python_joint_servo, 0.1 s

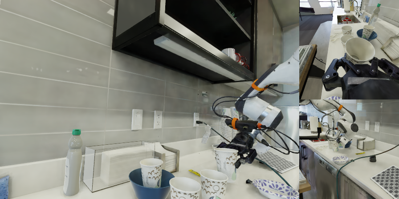R joints -23 15 -14 -118 53 93 40, 496 -112 128, 15 84 -52, 98 -18 0, 78. Camera 237 531 316, 75 -65 7, -66 -75 6
arm.servo_j([-0.397, 0.267, -0.246, -2.057, 0.922, 1.626, 0.706])
arm.gripper.move(0.078)

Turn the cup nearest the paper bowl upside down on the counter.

arm.servo_j([-0.396, 0.273, -0.245, -2.048, 0.923, 1.627, 0.705])
